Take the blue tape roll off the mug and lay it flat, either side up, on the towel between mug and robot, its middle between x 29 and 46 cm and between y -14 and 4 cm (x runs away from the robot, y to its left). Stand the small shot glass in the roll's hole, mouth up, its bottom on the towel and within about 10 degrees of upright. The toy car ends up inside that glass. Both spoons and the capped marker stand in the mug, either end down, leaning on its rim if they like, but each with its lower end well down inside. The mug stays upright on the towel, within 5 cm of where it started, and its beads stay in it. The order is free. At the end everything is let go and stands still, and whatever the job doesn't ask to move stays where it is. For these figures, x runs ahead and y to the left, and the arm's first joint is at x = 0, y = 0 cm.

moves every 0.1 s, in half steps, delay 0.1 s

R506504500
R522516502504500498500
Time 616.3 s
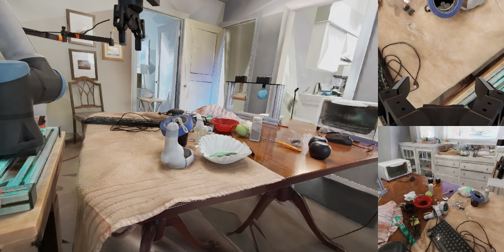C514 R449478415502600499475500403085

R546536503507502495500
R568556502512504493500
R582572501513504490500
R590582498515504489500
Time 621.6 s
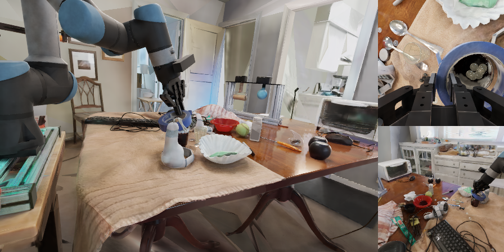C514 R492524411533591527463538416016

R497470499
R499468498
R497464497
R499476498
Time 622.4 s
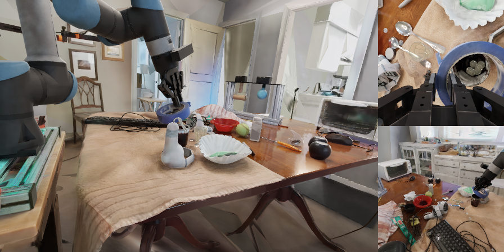C514 R491517410533590527463539416016

hold
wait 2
R488508503496498506490
R457526505484492519490
R415544504469484534490
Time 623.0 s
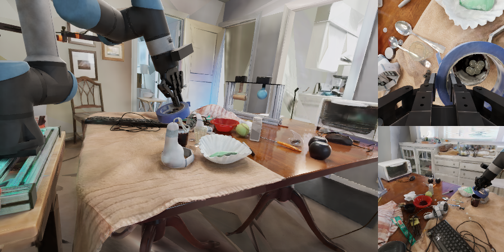C514 R490518410531592525463536415016

R386548497457476543490
R386536491457474542490
R418520490469480530490
R463506494486490514490
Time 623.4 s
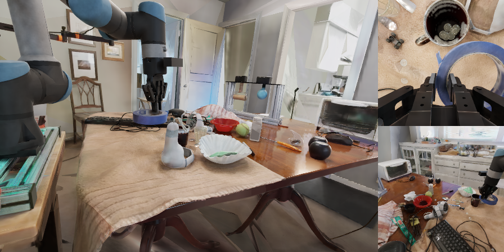C514 R471525410505600504470506405016

R493502499
R500500500
hold
hold
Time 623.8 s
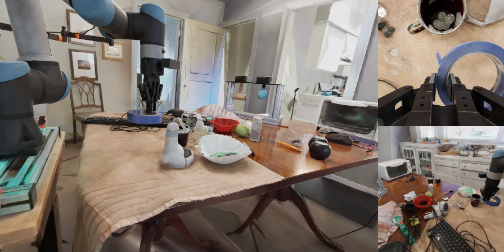C514 R468526409501600501472501404016

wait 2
R500514500
R500524500498500501490
R500526500
R498526501
R498530501
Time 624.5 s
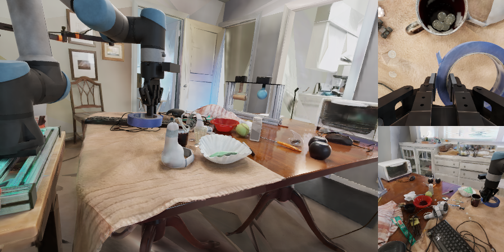C514 R468529409501600500472501404016

R498536501498500501490
R497538499
R496538500
R496536502499500503490
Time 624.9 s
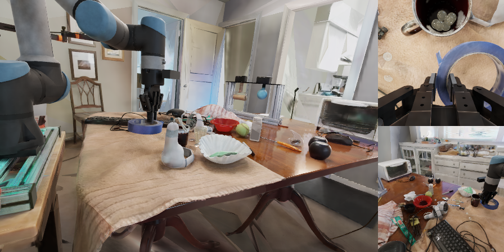C514 R469535409501600500472500404016

R496524502
R496524502
R497528499
R497536499
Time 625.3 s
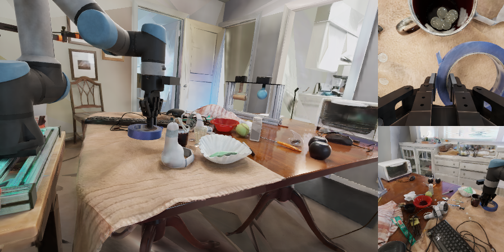C514 R469539409501600499472499404016

R497536499
R496536502498500501490
R496532502
R496532500
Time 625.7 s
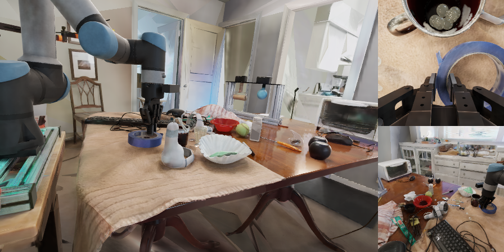C514 R469545410501600499473499404016

R496532500
R496526500
R496516500
R496508500
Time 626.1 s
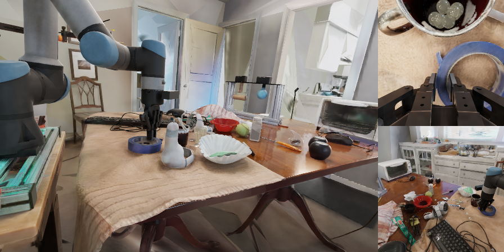C514 R469549410501600498473499404016

R496506500499500503515
R496504500499500503515
R496504500500500500515
R497504499500500500507
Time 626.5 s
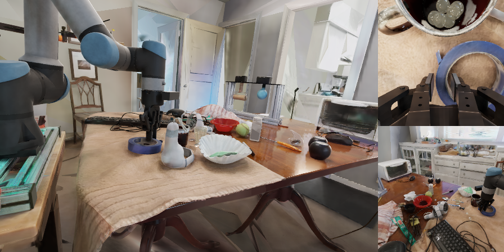C514 R469550410500600498473498404027

hold
hold
hold
hold
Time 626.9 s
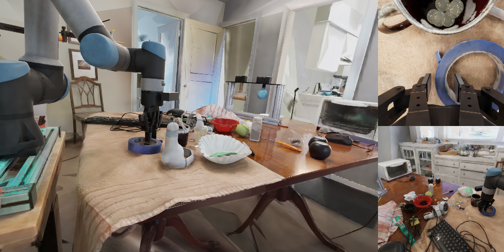C514 R468550409500600498473498404031

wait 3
R500488500
R500476500
R500470500
R502470499500500500535
R503468501500500500535
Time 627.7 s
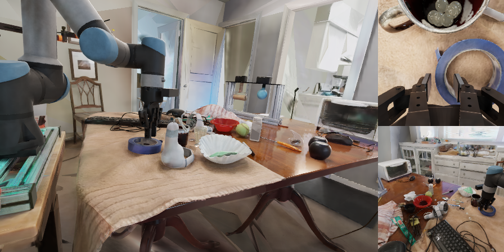C514 R468547409500600498473498404032

R503464501500500500533
R503464501499500498522
R504464498499500498510
R504464498
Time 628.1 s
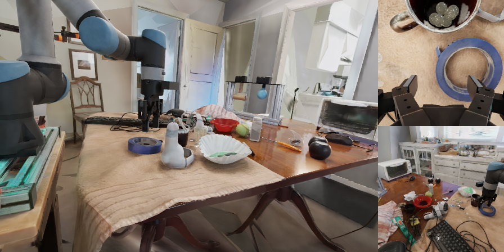C514 R468541410500600498473498404066

R502472499
R503472501
R503470501
R504466500
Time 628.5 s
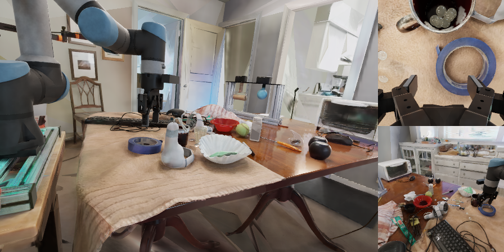C514 R468536410500600498473498404066

R504478498
R504490498
hold
hold
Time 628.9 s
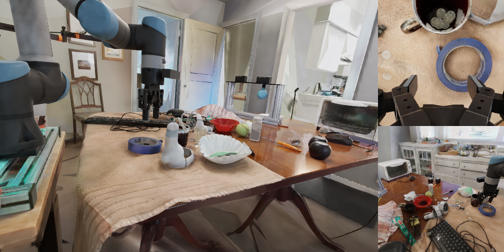C514 R468533409500600498473498404066

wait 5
R512496504
R547492515
R593488533503496501500
R632490552
R651498568503494501500
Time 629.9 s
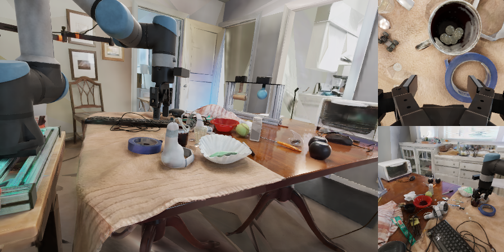C514 R480531413500600498474498404066

R653510578502494499500
R640520579503494501500
R611526569
R570522549501498502500
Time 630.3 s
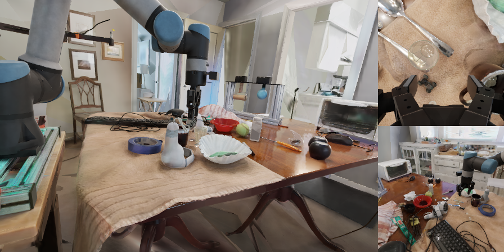C514 R507532426500600500477500403066

R528514525
R504506509
R496504502
R498504501
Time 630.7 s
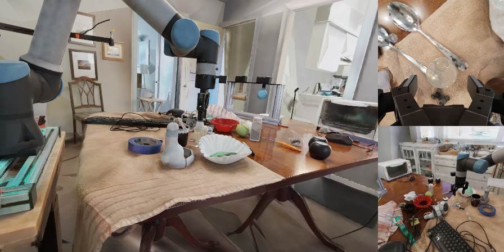C514 R513534430500600500478500402066

R499504503
R499504503
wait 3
R500514500
R500526500
R498524501
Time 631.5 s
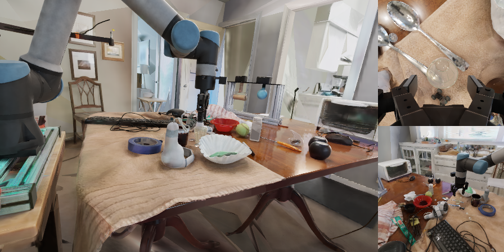C514 R513535431500600500478500402066

R497524499
R497526499
R497534499
R498534501501498502500
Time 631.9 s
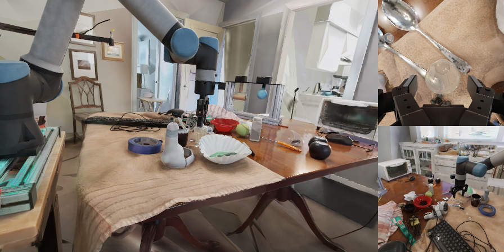C514 R513540431500600500478500402066

R497528499
R497528499
R499528498
R499522498
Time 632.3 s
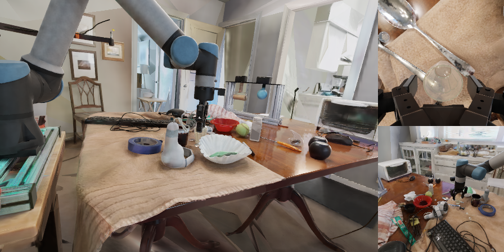C514 R513545431500600500479500402066

R499514498
R497506499500500500460
R497504499500500500460
R497502499500500500460
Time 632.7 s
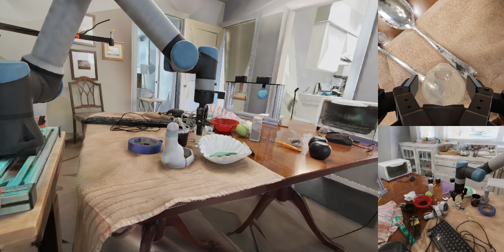C514 R513547431500600500479500402056

R499500498500500500460
R499500498500500500460
R499500498500500500460
R499500498500500500460
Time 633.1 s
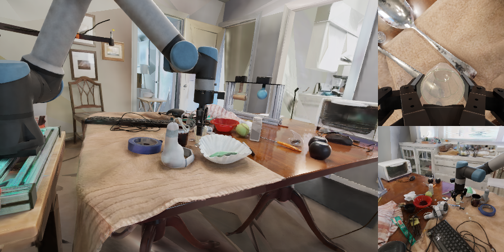C514 R513547431500600500479500402048

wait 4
R500486500
R500474500
R501478502
R503476501
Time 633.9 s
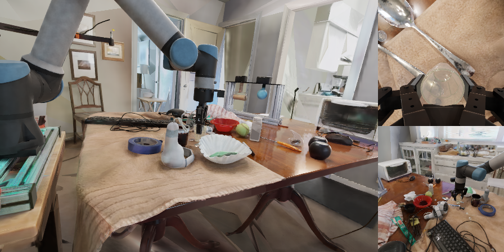C514 R512545430499600500479500402048

R503472501
R503464501
R504464500
R504464500
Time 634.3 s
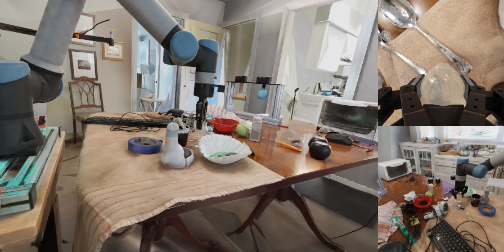C514 R512541430499600500479500402048

R504468500
R503468503
R503466503
R505462502
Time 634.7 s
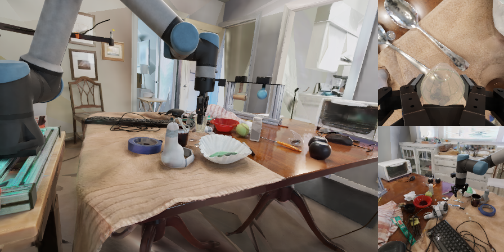C514 R512535430499600500479500402048

R504462500
R503462501
R503470501
R503470501
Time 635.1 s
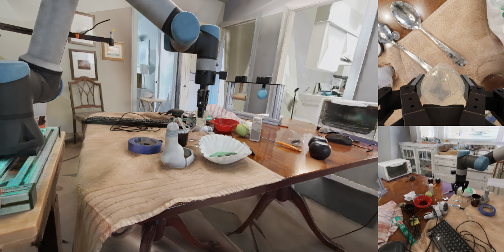C514 R512530430499600500479500402048

R505468502
R503472503
R505484502
R503494501
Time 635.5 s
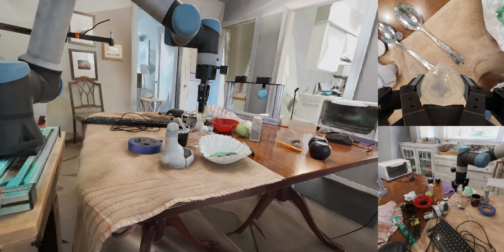C514 R512525430499600500479500402048

R503496501
R503496501
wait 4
R494496496
R478492479500492500490
R455486458500482500490
R431482437500472500490
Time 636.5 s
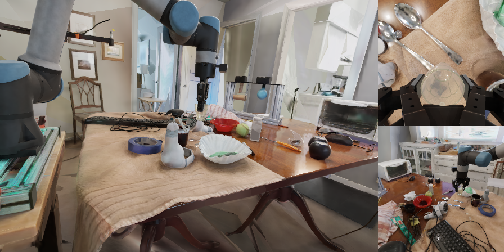C514 R511524428500600500482500402048

R409480425500466500490
R394484420500460500490
R383492420500458500490
R379500426500456500490
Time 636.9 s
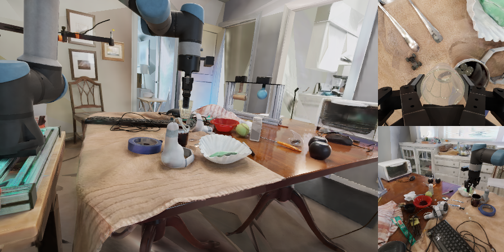C514 R494520415500600500504500400048

R380508435500458500490
R388514449500462500490
R403518460500468500490
R426518472500476500490
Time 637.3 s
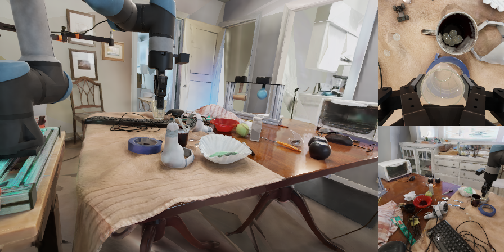C514 R473521404500600500529500404048

R452514483500484500490
R477510492500492500490
R492506497
R497504499
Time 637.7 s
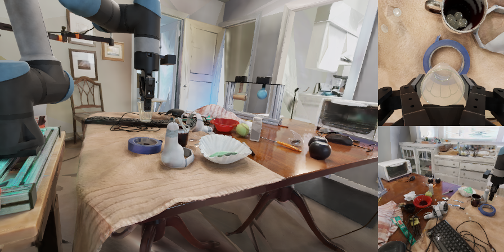C514 R465523401500600500538500408048

R497504499
R497504499
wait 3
R500514500
R500526500
R500534500
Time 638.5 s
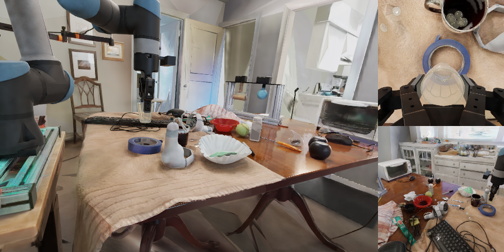C514 R465524401500600500539500408048

R498524501
R498524501
R500528500
R500534500
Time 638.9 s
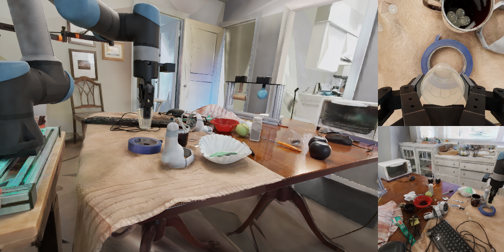C514 R465529401500600500539500408048

R500534500
R498532501
R498534501
R498532501499502503490
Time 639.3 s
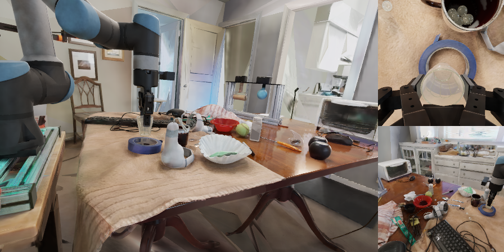C514 R465535401500600500539500408048

R500528500
R500528500
R501530502
R499532503
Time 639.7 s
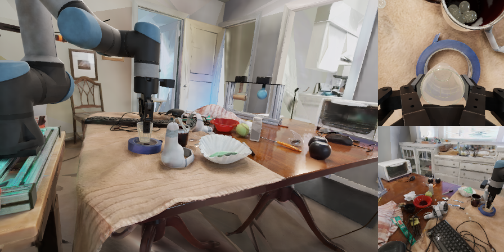C514 R465541401499600500538500407048

R498530501
R498522501
R500514500
R500506500500500500516
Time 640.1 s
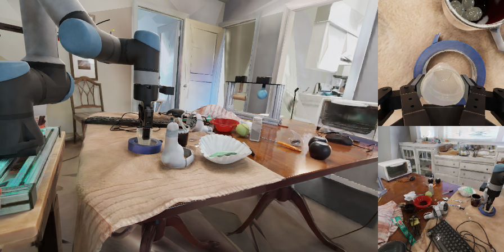C514 R465546401499600500538500407048

R500502500500500500516
R500500500500500500516
R500500500500500500511
hold
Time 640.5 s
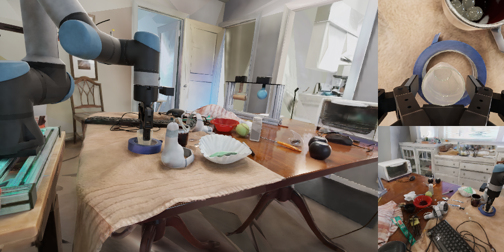C514 R465546401499600500538500407063

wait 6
R500488500
R500476500
R500466500
R503466501
